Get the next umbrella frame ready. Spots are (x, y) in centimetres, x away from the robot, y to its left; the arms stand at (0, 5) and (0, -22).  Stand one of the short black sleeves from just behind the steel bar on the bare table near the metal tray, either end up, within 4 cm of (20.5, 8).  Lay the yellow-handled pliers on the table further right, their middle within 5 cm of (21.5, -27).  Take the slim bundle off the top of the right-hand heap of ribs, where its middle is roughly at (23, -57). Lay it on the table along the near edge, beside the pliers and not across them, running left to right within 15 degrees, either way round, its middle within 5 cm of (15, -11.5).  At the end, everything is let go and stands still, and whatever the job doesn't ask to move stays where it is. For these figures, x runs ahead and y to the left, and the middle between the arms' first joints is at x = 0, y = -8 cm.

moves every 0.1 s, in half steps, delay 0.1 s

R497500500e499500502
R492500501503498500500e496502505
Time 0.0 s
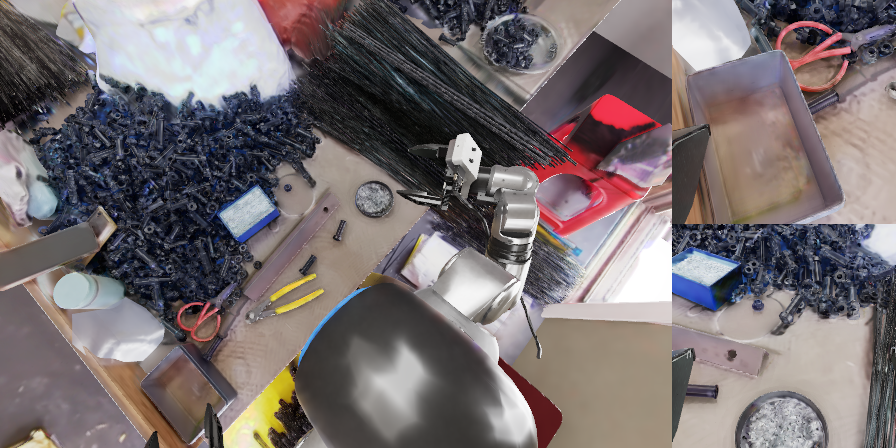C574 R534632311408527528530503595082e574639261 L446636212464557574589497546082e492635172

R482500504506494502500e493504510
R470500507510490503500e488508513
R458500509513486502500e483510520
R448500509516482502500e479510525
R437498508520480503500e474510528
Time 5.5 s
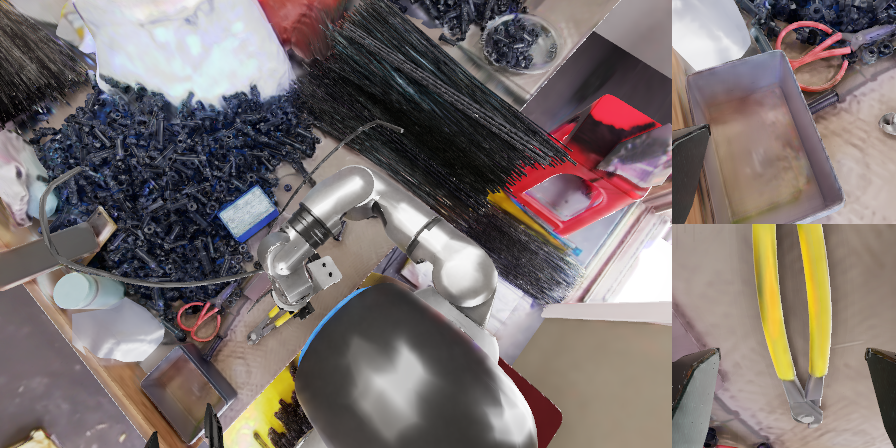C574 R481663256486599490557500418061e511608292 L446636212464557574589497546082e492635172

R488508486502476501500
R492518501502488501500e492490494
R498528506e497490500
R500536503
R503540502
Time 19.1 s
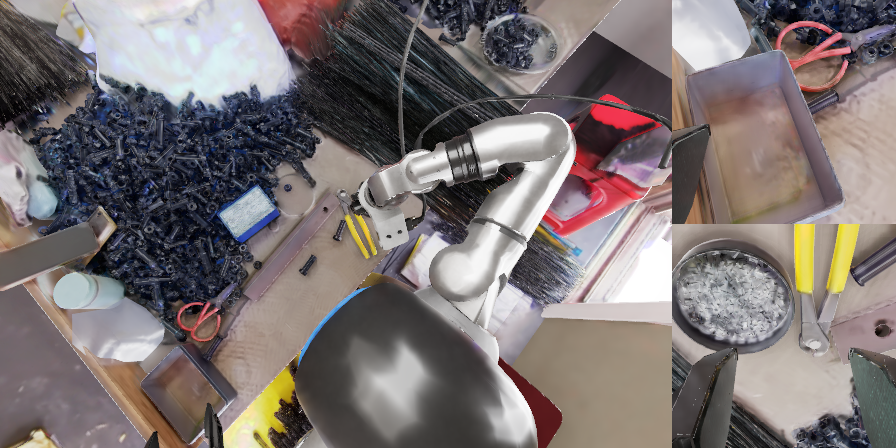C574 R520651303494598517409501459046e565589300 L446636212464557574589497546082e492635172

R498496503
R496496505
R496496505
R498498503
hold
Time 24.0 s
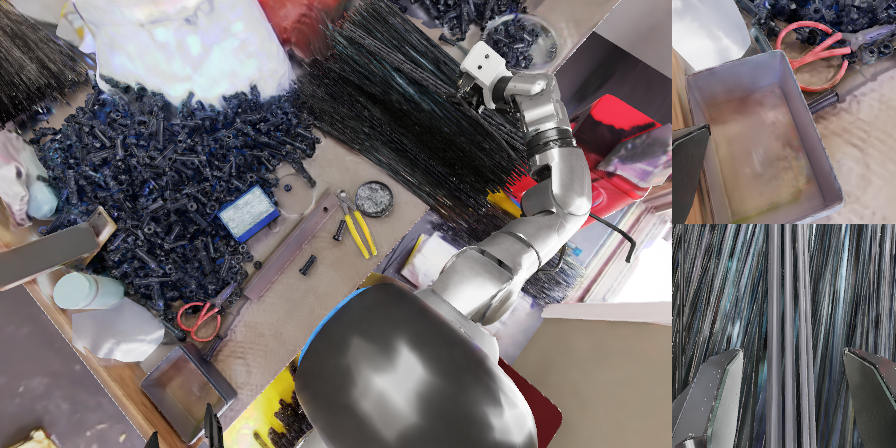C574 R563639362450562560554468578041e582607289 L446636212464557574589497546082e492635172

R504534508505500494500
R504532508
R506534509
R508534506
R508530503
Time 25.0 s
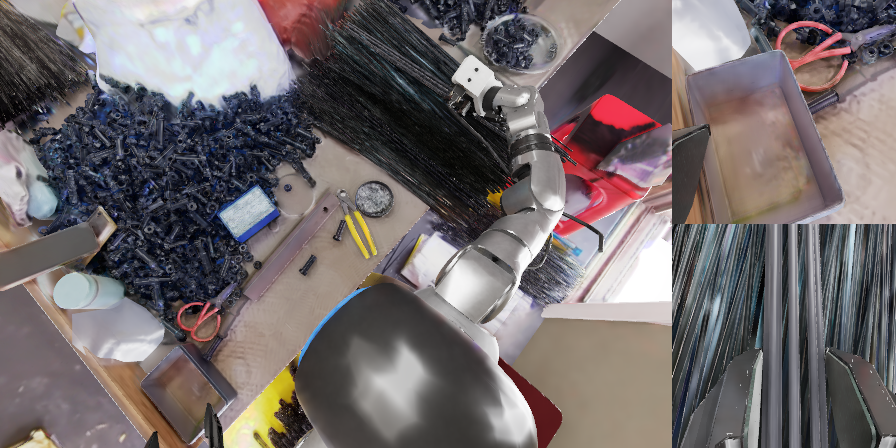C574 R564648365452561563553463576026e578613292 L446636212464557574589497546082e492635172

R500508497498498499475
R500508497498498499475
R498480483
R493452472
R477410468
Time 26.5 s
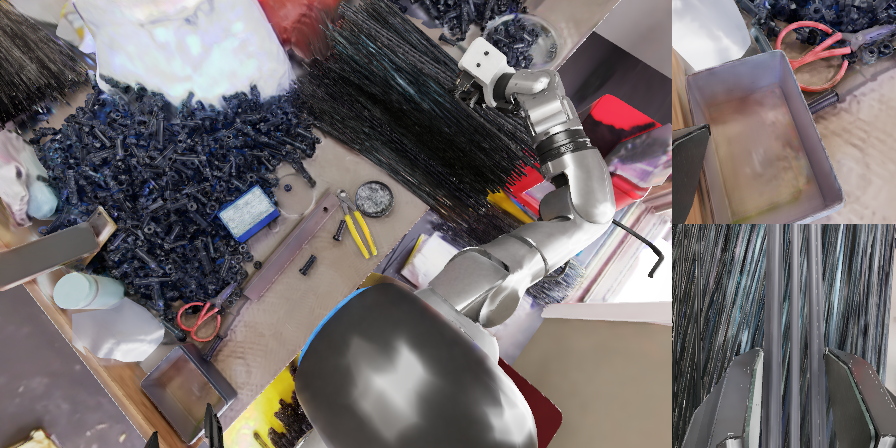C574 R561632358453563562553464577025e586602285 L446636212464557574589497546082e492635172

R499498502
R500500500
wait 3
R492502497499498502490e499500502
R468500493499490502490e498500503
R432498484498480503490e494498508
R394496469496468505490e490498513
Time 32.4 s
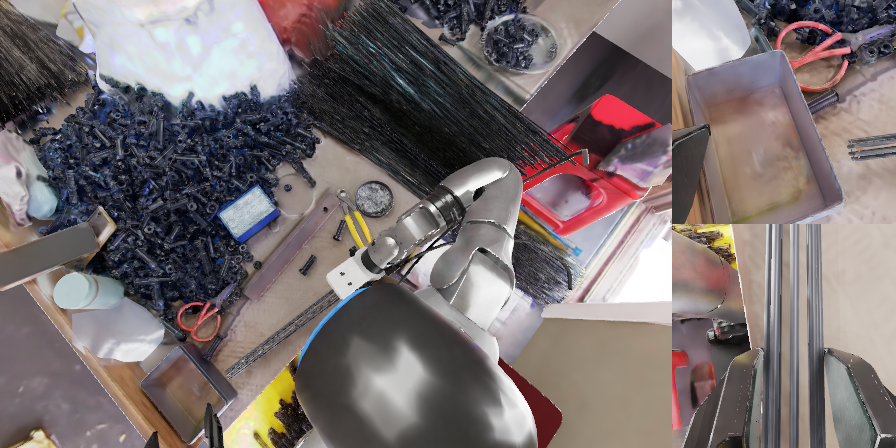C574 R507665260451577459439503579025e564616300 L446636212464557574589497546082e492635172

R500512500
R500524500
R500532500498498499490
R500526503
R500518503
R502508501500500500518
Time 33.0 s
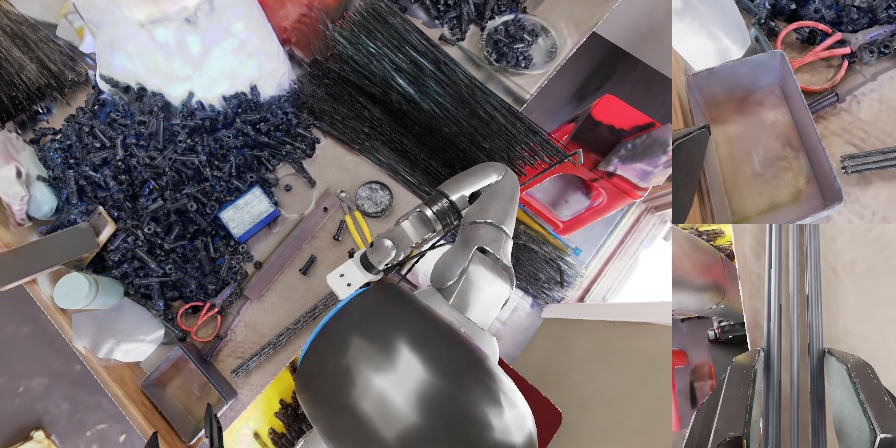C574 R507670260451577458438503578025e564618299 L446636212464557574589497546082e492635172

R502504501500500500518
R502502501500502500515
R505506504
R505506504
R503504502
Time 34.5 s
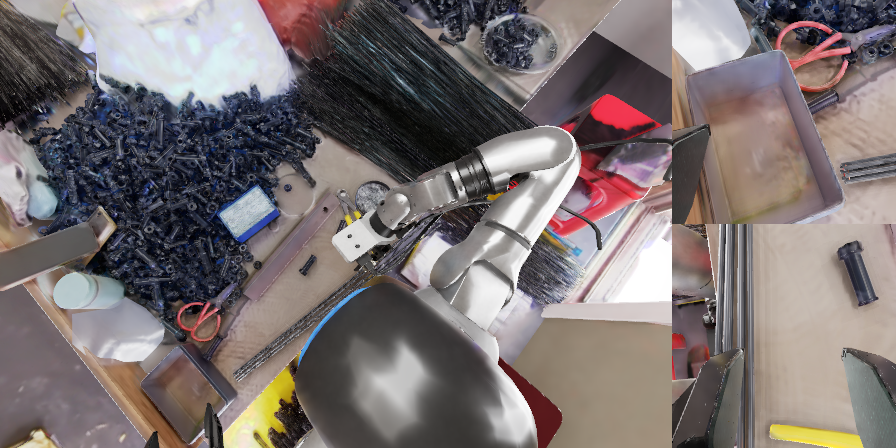C574 R510652273453578459438503579041e570594299 L446636212464557574589497546082e492635172

R494494505
R494496505
R494496505
R496498505
R498498503
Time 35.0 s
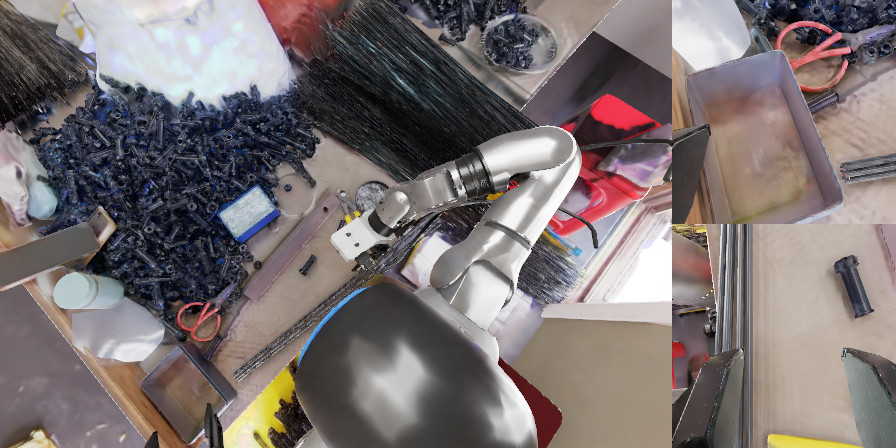C574 R509651273451577458438503579041e570593298 L446636212464557574589497546082e492635172

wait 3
L499500502e499500502
L500502507500504500500e498502503
L499504514502508501500e492504507
L496506522502510501500e488508509
L495508531504514501500e485510514
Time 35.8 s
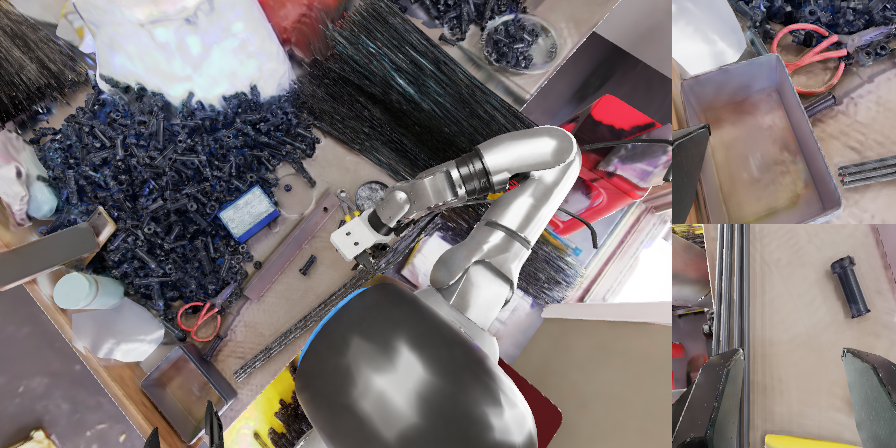C574 R509650274451576458438503579041e570593298 L446637213466557575590497543082e491636173

L495510541504518501500e480512517
L496512549506524502500e477514521
L498512556505528504500e474514525
L501514563504532505500e471514529
L505514571502534507500e469514532
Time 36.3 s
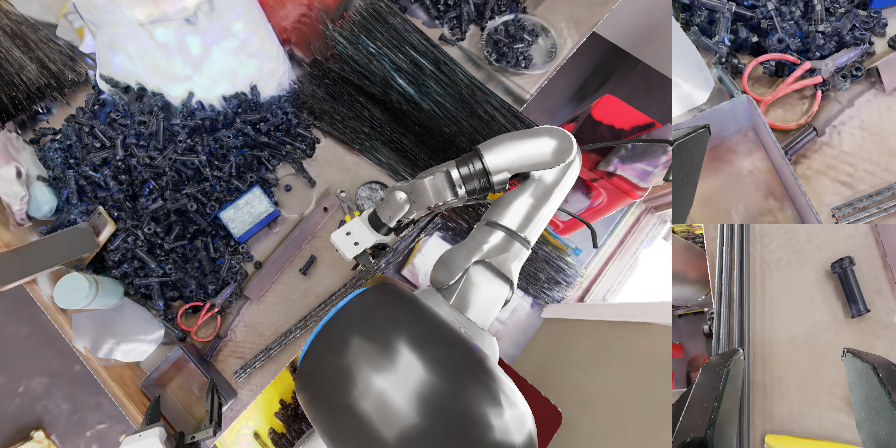C574 R509650274451576458438503579041e570593298 L445638223477552582596497528082e487638177

L509514579502538507500e467512535
L514512585501542508500e463510540
L519512589499546512500e462508541
L527512592498548516500e462506544
L533512594496550519500e463502547
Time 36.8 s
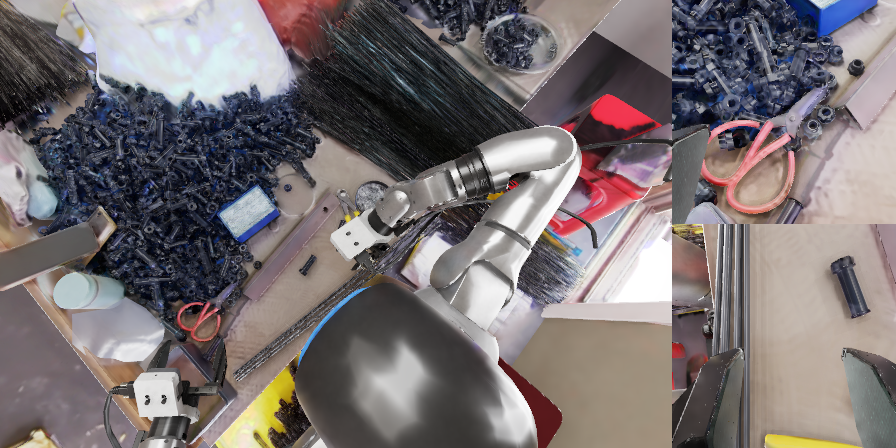C574 R509650274451576458438503579041e570593298 L447640241499549587600504499082e479641186

L540510594496552522500e460500550
L545510593494554525500e461496553
L551512590491556528500e462490554
L555514583491558533500e462486554
L558518576489558534500e465482554
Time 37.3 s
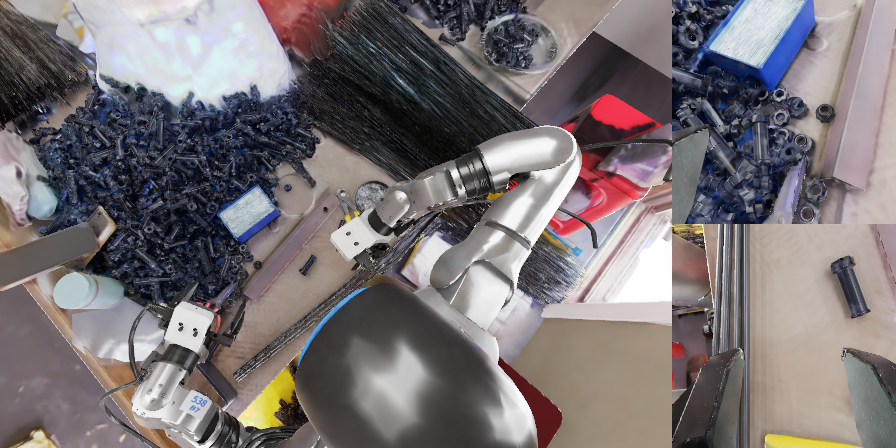C574 R509650274451576458438503579041e570593298 L455642261524555580590520460082e470640197

L559520568489558539500e466478552
L556524562486558542500e468474553
L553528552484558545500e471472553
L549530541484556548500e472468551
L543532532483556550500e476466549
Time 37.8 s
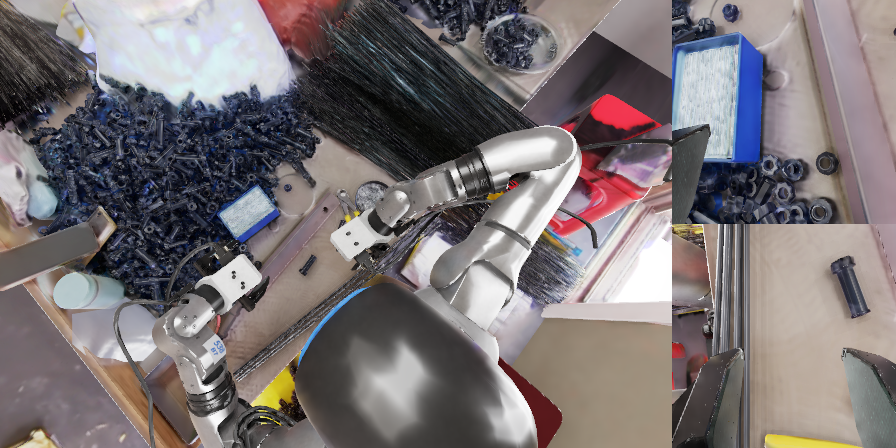C574 R509650274451576458438503579041e570593298 L467647274536571561556536425082e463635208

L534534525483554550500e478464546
L523536519483550550500e479462545
L514536511480548550500e485462541
L502532507480546550500e486460539
L492530501481542549500e488460536
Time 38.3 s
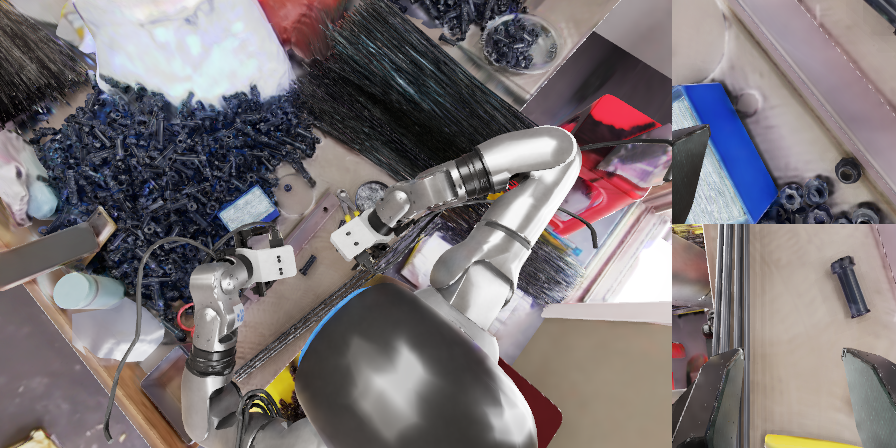C574 R509650274451576458438503579041e570593298 L472655278525590537510535407082e459627217

L484528498483540547500e490462530
L478524496484536545500e493462527
L471516496482532544500e493464527
L466512495485528541500e495466524
L465506497485524536500e497468520
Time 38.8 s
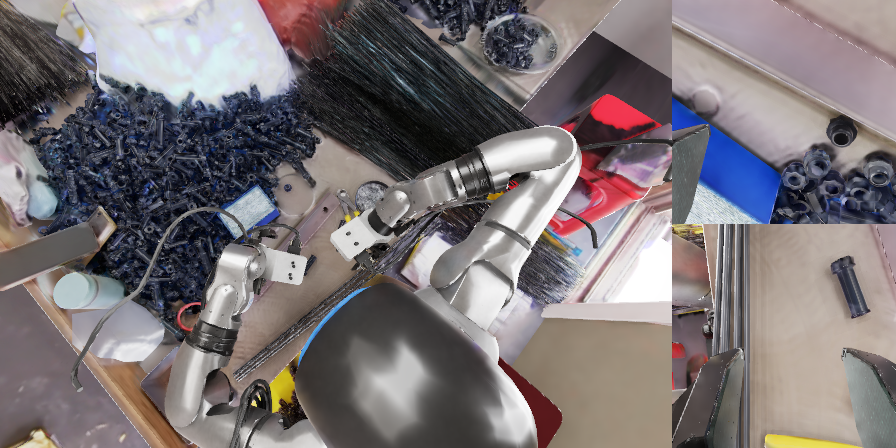C574 R509650274451576458438503579041e570593298 L468661276501598518475518405082e456620223

L465502497488522533500e497470518
L468498499490518527500e498474516
L472494501493516522500e499478512
L476490505497510518500e498482509
L484488508500508513500e500486507
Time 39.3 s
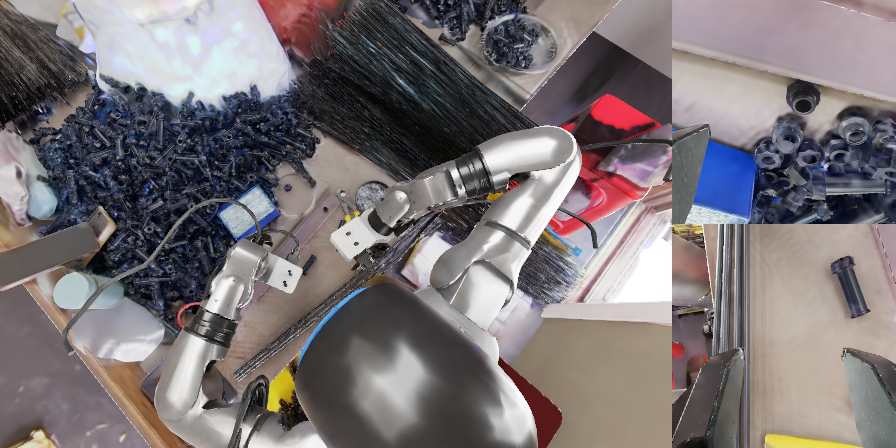C574 R509650274451576458438503579041e570593298 L462664273483598508460501408082e456615225

L490486510504504508500e500490507
L493484512504502505500
L495482514505500504500
L496484515505502504500
L496484515506502502500
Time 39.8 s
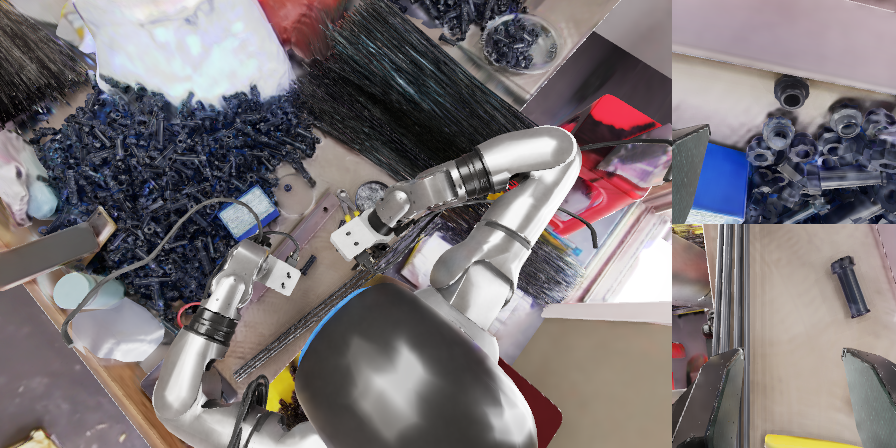C574 R509650274451576458438503579041e570593298 L461664273480598507457498410082e456614226

L499488512
L500492507
L501494506
L500496503
hold
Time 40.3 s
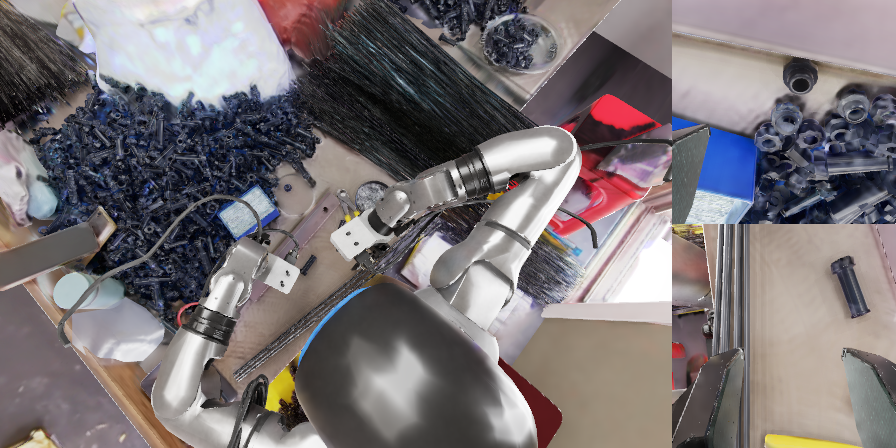C574 R509650274451576458438503579041e570593298 L460663274479597509457499410082e456614226

hold
hold
L500504503500512500460
L500508503500524500460
L497512500499532502460
L495514496498534503479
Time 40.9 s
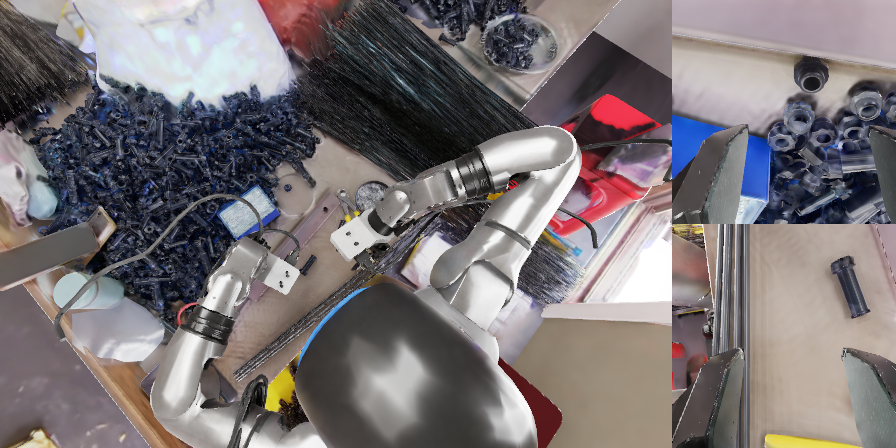C574 R509650274451576458438503579041e570593298 L461663275481597512450501414043e456613226

L497522498499522502491
L497532498497510500500
L495536496e502506504
L498538493e504508505
L496540492
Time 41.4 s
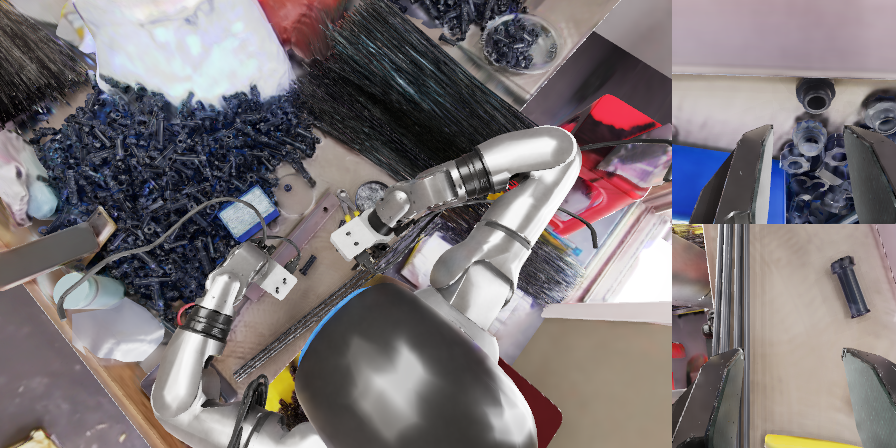C574 R509650274451576458438503579041e570593298 L461667276482597514439501421029e456614226

L498534496
L498528496
L496520495
L496514495499500502472
L498510493499500502472
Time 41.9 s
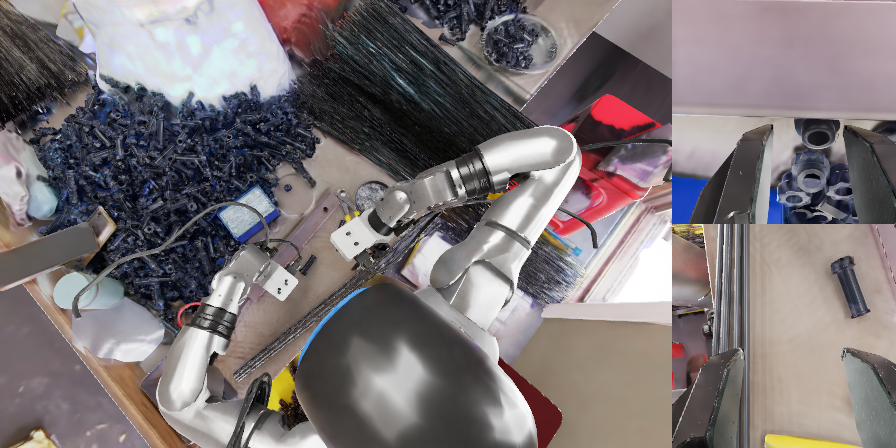C574 R509650274451576458438503579041e570593298 L461672276482597514439500421023e456615227

L499508494497500500483
L500508493497500500483
L500508493497500500483
L498478489
L498448483
L495414464
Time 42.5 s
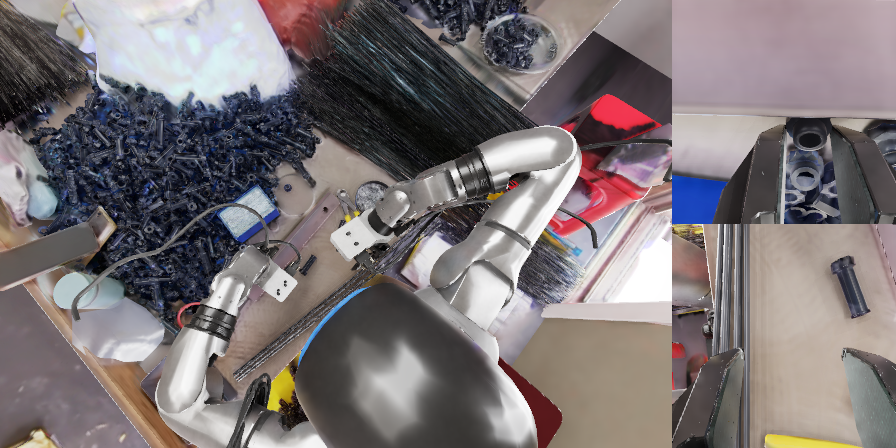C574 R509650274451576458438503579041e570593298 L460671275480597514439499420018e456614225

L497396450
L501430461
L512466484
L512494501
L504496501
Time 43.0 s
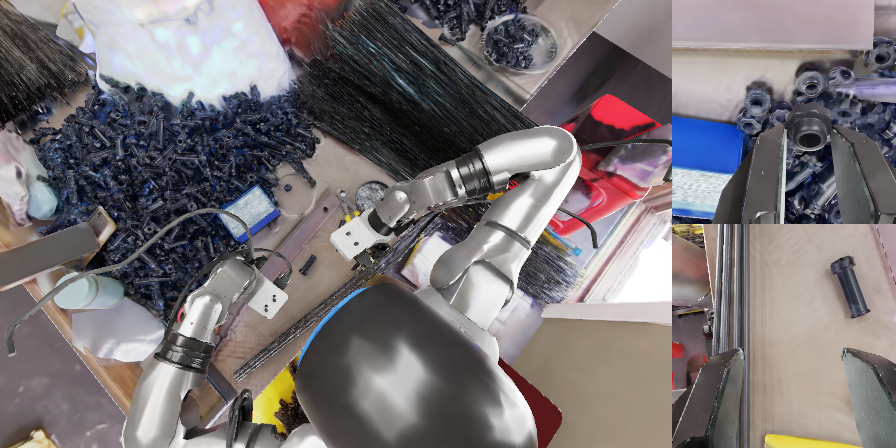C574 R509650274451576458438503579041e570593298 L458657268481597514439499421018e453607218

L502496501
L502496501
hold
hold
hold
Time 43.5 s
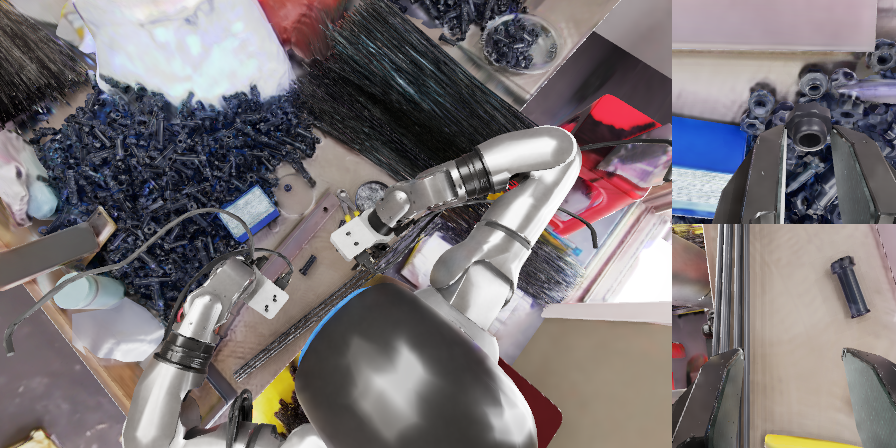C574 R509650274451576458438503579041e570593298 L459656268481597514439500421018e453607217

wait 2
L496502495499498502490e499498494
L489508474499494502490e497496480
L484518448498488503490e495494456
L483528422498482503490e496492435
L490534406498480503490e502490424
L499534397499478502490e508486419
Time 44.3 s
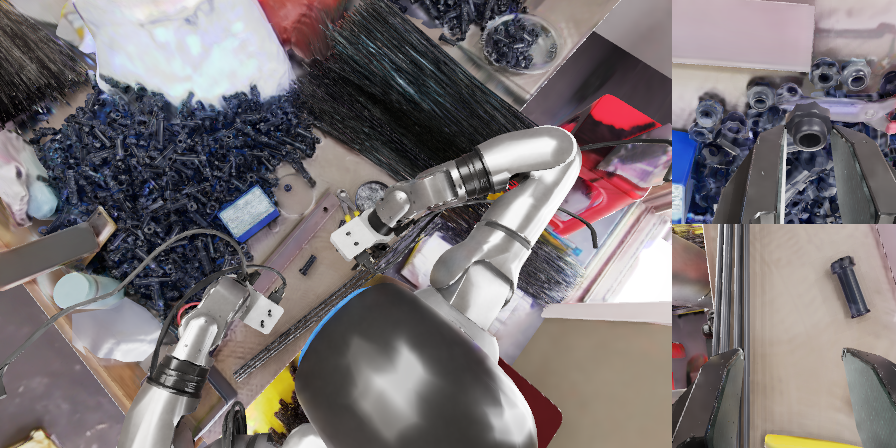C574 R509650274451576458438503579041e570593298 L455658258479597511447498415018e452605210

L512530400500478500490e514484421
L524524411501482496490e518486431
L528518429501486496490e518488446
L525514453501490496490e513494465
L518510476e506498485
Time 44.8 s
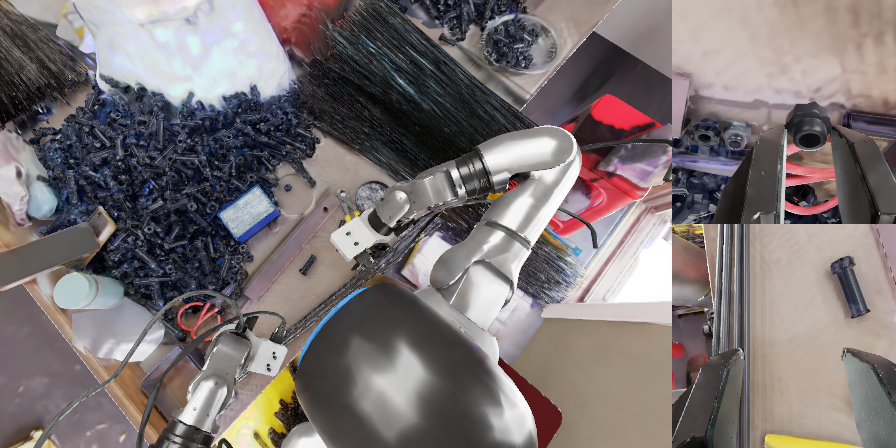C574 R509650274451576458438503579041e570593298 L456662239477597509461499408018e455601194

L510510487
L506508492
L502508494
L502506494
L502506494
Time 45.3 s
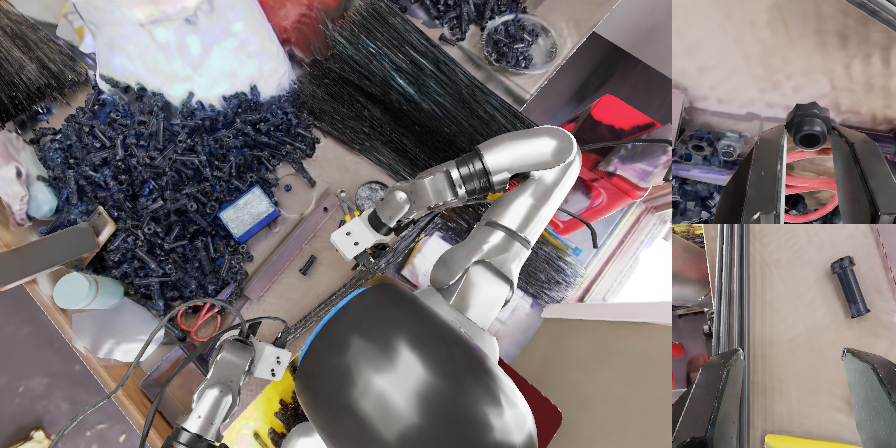C574 R509650274451576458438503579041e570593298 L458662238478597509462500407018e456601193

L504506495
L502504497
L502504497
hold
L503512500
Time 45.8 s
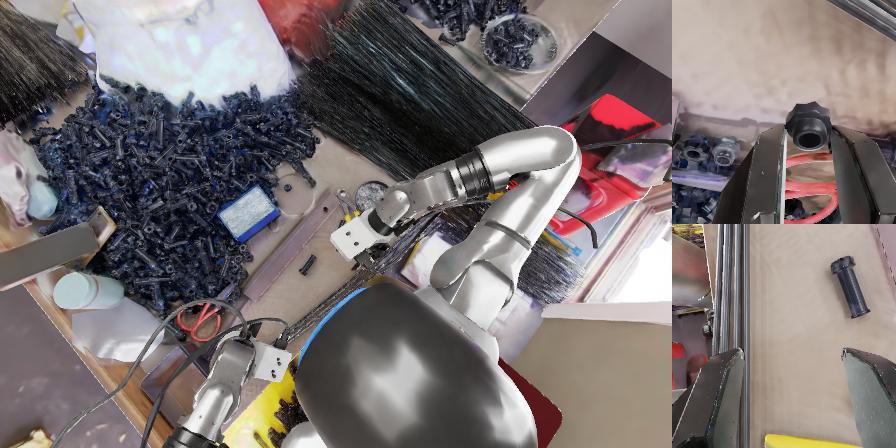C574 R509650274451576458438503579041e570593298 L458663237478597508462499407018e456601193

L502524501
L500532500
L494534501
L494532501
L494528501
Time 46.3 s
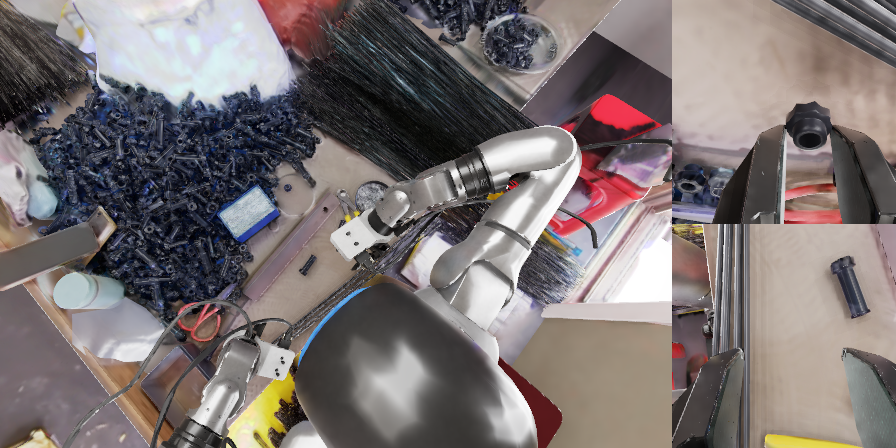C574 R509650274451576458438503579041e570593298 L459669237479597508462500408018e455604194

L494520501
L496514499
L497506500500500500519
L497502500500500500519
L497500500500500500516
